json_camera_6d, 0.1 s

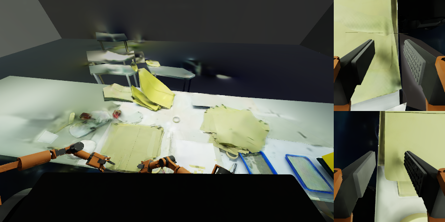R -231 468 832, -63 48 61, 12 -72 68, 40. L -445 454 847, 49 65 58, -13 72 -69, 41. Base. Camera 969, -1 -69 -73
{"right": {"position": [-0.231, 0.468, 0.832], "rotation": [-0.770, -0.501, -0.395, 0.118, -0.721, 0.683], "gripper": 0.040}, "left": {"position": [-0.445, 0.454, 0.847], "rotation": [0.864, -0.255, -0.435, -0.134, 0.715, -0.686], "gripper": 0.041}, "base": [0.000, 0.000, 0.000]}

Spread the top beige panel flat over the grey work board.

{"right": {"position": [-0.231, 0.475, 0.838], "rotation": [-0.770, -0.501, -0.394, 0.119, -0.720, 0.684], "gripper": 0.036}, "left": {"position": [-0.445, 0.460, 0.854], "rotation": [0.864, -0.255, -0.435, -0.134, 0.715, -0.686], "gripper": 0.037}, "base": [0.000, 0.000, 0.000]}
